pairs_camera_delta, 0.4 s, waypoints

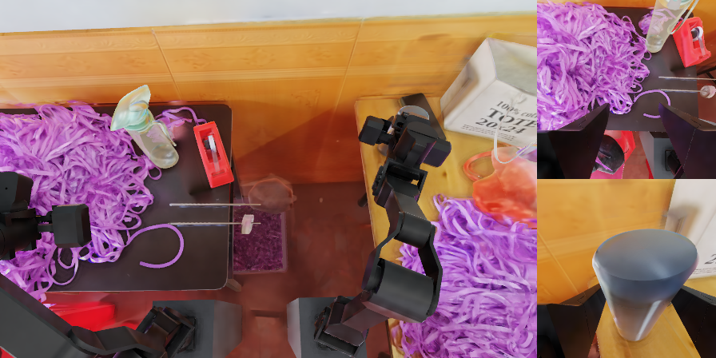R 322 -127 802, 35 -65 68, 93 35 -14, 62. L -361 68 575, 0 -9 100, 100 -5 -1, 56. Camera 815, -1 -36 -93

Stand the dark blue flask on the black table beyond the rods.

R: position x=-1 y=-6 z=-19 rotation rx=-0.2 ry=-0.1 rz=+0.0 grip=-26 | L: position x=+0 y=+0 z=+0 grip=+1
